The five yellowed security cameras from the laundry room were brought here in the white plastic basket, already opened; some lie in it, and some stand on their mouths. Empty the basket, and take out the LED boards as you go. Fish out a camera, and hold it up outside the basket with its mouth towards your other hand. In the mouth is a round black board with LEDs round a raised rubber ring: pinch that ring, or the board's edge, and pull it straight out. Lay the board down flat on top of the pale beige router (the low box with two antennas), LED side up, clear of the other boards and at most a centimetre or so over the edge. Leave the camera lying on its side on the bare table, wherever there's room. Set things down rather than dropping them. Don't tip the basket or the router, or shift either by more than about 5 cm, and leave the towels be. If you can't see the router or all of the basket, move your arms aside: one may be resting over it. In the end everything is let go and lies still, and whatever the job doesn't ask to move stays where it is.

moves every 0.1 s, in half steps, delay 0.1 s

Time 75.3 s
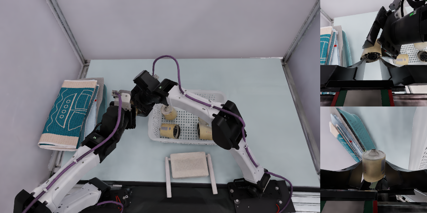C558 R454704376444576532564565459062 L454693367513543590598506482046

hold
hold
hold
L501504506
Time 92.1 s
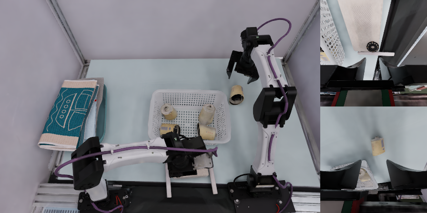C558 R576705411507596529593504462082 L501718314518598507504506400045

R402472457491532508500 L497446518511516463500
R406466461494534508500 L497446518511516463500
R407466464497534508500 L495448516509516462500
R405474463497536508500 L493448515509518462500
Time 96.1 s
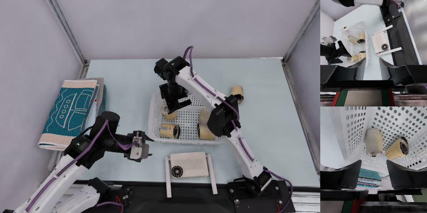C558 R494714384500600508531507405082 L481683323589546504485537408045

R502486501
R500490503
R500492503
hold
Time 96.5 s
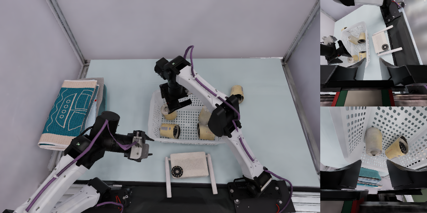C558 R494712384500600508530508405082 L481683323589546504485538409045

R500504503
R500504503
R500504503
R500504503
R500504503
R500504503
R500504503
R500504503
hold
R495526504500494500500
R492548507502490501500
R492566507502490501500
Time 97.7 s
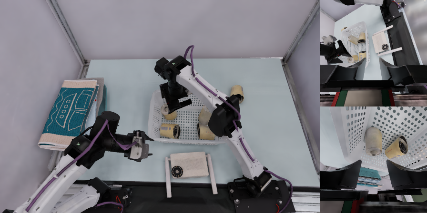C558 R495714384501600507531507405082 L481683323589546504485538409045

R489562511506492505500
R483544519510494510500
R481534521511496511500
R485528519508496509494
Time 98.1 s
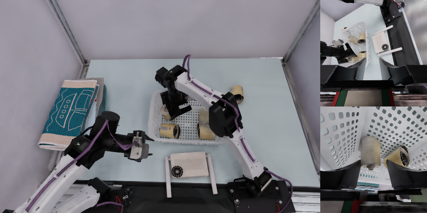C558 R496727383503600504534503406082 L481683323589546504485538409045

R490528510505498506494
R491514508504498505495
R494506505
R494500505
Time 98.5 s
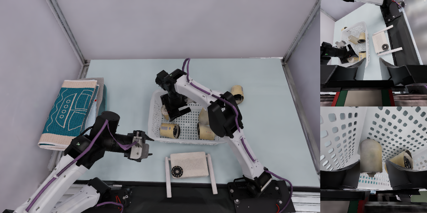C558 R495731383502600505534504406076 L481683323589546504485538409045

R494500505
R494500505
R494500505
R494500505503498502460
R495500504503498502460
R500500500502498501460
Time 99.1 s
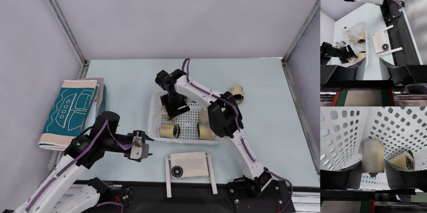C558 R494731384501600507534506406063 L481683323589546505485538409045

R502500497500498500460
R502500497498500499460
R502500497498500499460
R502470497505494504490
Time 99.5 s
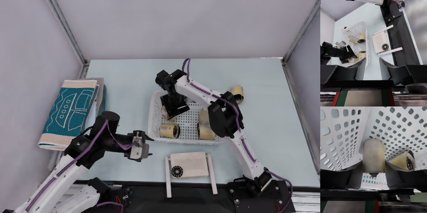C558 R494731384500600507535507407061 L481683323589546505485538409045

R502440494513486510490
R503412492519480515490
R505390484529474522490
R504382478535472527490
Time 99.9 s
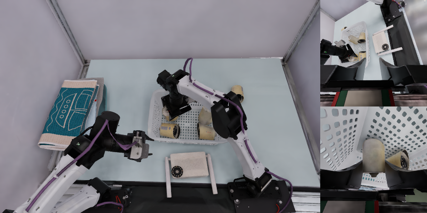C558 R495727382497600510540510409061 L481683323589546505485538409045

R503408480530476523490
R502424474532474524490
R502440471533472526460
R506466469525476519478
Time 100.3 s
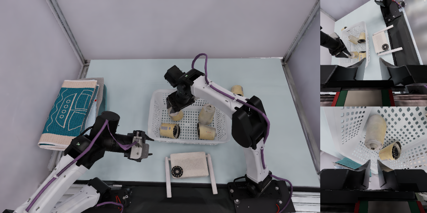C558 R499712376484596522548527417020 L481683323589546505485538409045

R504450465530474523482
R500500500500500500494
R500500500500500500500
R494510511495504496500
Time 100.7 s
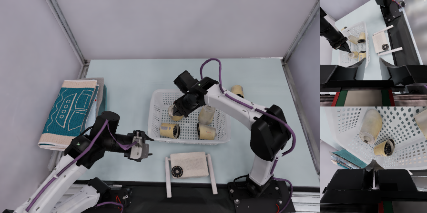C558 R502708370476593527553536423000 L481683323589546505485538409045

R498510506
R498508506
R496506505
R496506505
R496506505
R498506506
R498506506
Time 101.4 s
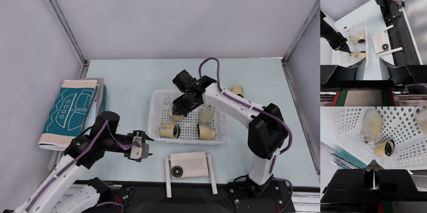C558 R502708370477594526553535423000 L481683323589546505485538409045

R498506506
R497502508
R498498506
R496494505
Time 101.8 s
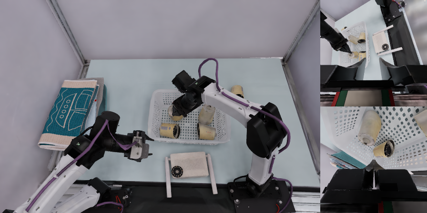C558 R502710370478594525553533422000 L481683323589546505485538409045

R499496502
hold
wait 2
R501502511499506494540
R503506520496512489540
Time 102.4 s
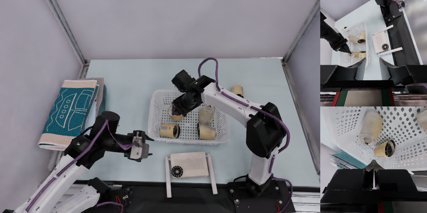C558 R502709371478594526552534422003 L481683323589546505485538409045

R502512530495518484540
R508522529490520480540
R515528524488522476540
R517526521488524476531
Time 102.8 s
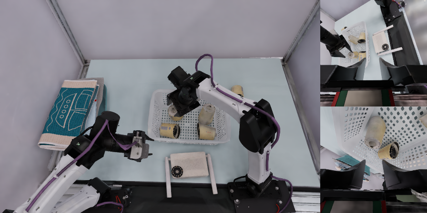C558 R500710376485595526548530418066 L481683323589546505485538409045

R518524519488524476509
R519524517487524475500
R519524517487524475500
R521526516485524473500
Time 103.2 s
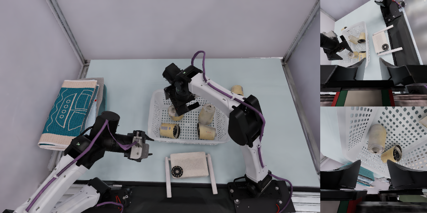C558 R500711381495597524542524413086 L481683323589546505485538409045

R520540510487518480500
R518554503491512485500
R518566496493506490500
R515574497495504491500
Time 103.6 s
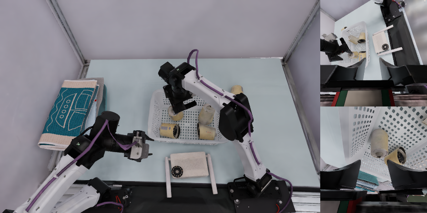C558 R500716385504598521536518408086 L481683323589546505485538409045

R510580500495502494500
R506580505
R508576503496500495500
R510572497495500494500
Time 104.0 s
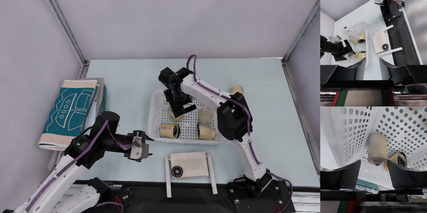C558 R500724385506598519535516408086 L481683323589546505485538409045

R511554496495500494500
R514540495496500495500
R515528494496500495500
R515526491496500495500
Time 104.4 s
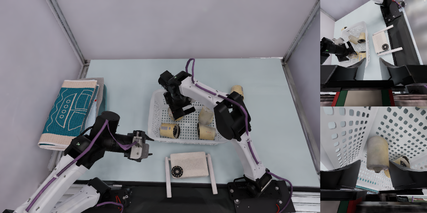C558 R500729386506598519535516408086 L481683323589546505485538409045

R516522492496500495500
R516522492495500494500
R515516491496500495460
R510508497498500496460
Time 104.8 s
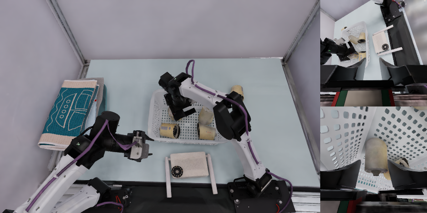C558 R501731385507598518535515408081 L481683323589546505485538409045

R508508496498500496460
R507504498498500499460
R506504499498500499460
R507504498498500499460
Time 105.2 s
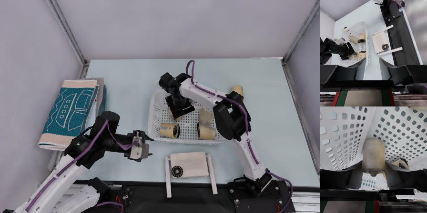C558 R501731385507598518535514408061 L481683323589546505485538409045

R507478498510490507490
R505454496518482516490
R506430492527472524490
R499408494534466531490
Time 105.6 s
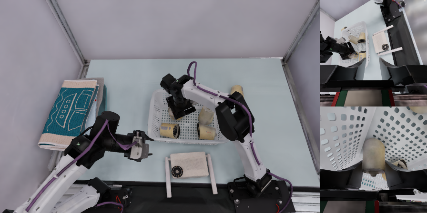C558 R503731383505598521538517409061 L481683323589546505485538409045

R489390491542462540490
R480376487546460548490
R479380471548460549490
R480388460548458549490
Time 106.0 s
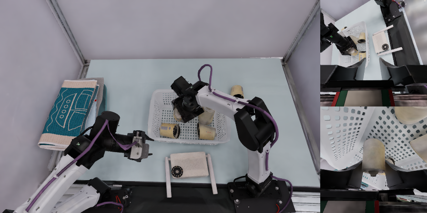C558 R508723377491594532548532419061 L481683323589546505485538409045

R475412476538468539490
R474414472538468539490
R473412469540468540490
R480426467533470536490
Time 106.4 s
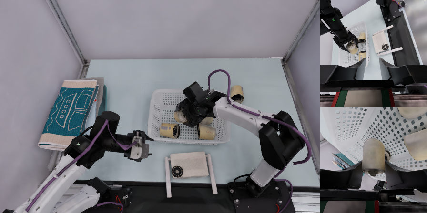C558 R509716370474587542553550431061 L481683323589546505485538409045

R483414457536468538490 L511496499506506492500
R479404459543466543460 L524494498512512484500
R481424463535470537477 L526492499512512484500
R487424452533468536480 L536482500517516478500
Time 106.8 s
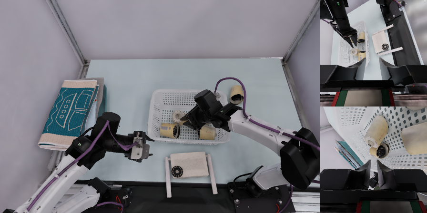C558 R512710361458577549553564444015 L482685323589546504485538409045

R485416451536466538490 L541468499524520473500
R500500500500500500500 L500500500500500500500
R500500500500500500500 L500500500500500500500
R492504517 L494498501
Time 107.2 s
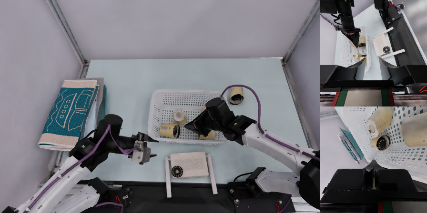C558 R513707355449569551551572453000 L484686322591541501482542411045

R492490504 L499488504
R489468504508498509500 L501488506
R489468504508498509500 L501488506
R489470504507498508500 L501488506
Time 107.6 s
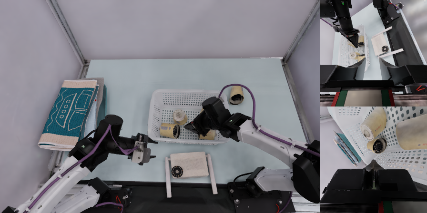C558 R514710356452573549553568450000 L484687322591542501482541411045

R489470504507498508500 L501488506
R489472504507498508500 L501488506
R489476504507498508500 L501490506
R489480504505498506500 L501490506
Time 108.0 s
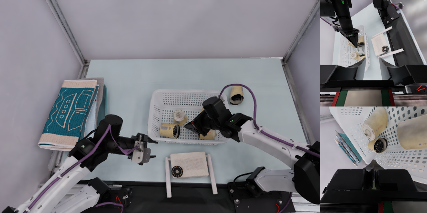C558 R514709356451572550552569451000 L484686322591542501482541411045

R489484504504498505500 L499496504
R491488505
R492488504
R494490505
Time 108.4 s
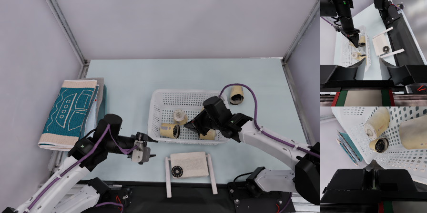C558 R513708356451571551552571452000 L484685323591542502482542411045

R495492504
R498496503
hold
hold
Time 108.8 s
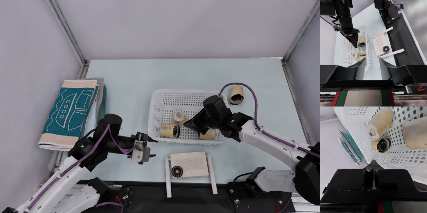C558 R513706357450569551551572453000 L484685323591542502482542411045

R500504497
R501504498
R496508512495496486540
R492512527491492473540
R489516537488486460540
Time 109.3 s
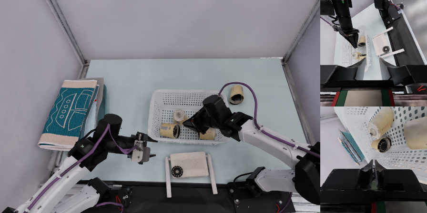C558 R511705358450570551552571453022 L484685323591542502483542411045

R497528533485484451540
R510540523483482444540
R517544518481482440531
R521544519480482437509
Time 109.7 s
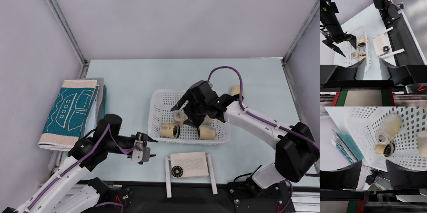C558 R506704367458579544565561454080 L484685323591542502483542411045

R523544515479482436500
R526544512479482436500
R525544507477482435500
R532540492480486447500
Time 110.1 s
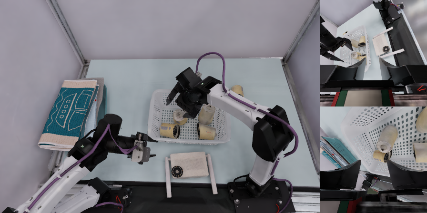C558 R504706375473589537579542456085 L484685323591542502483542411045

R534536488482486448500
R538532484482486451500
R530524493484486452500
R529526489485488461500
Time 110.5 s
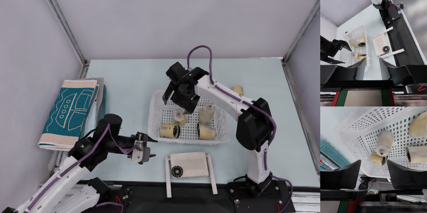C558 R503708379486594532587527459085 L484685323591542502483542411045

R535530481485490461500
R536526480484490462500
R530520488486490462500
R527520491486490462500
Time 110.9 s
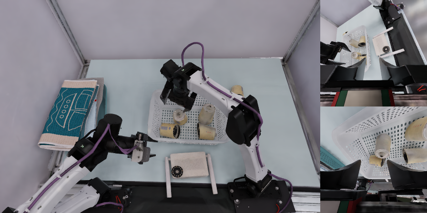C558 R503709381495596528591517461085 L484685323591542502483542411045

R531524486485490461500
R534522478486492466500
R536518472488494470500
R538516471488496476500
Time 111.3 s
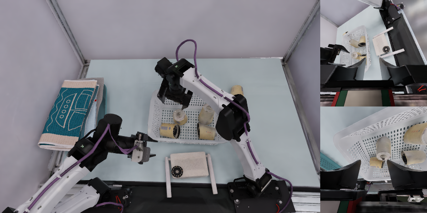C558 R502710383501596526593509463085 L484685323591542502483542411045

R532512474491496478500
R527512478493496482500
R526512479493496482500
R522512481494496485500
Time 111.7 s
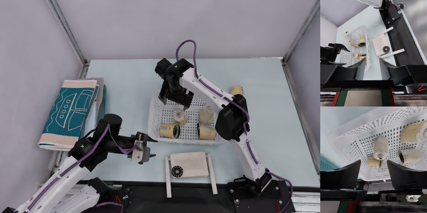C558 R504711382505597525593505464085 L484685323591542502483542411045

R519512485494496488500
R513510490496498492500
R509510495496500495500
R505510496
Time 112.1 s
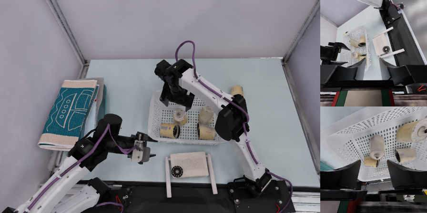C558 R506711380509597524594500465085 L484685323591542502483542411045

R502510497
R500508497
R498504499
hold
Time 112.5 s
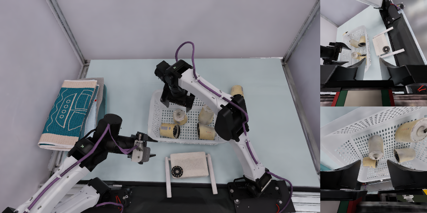C558 R506712380511597522594498465085 L484685323591542502483542411045

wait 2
R500516503502498504500
R504532505504494505500
R505546504505494506500
R500530513510492513500
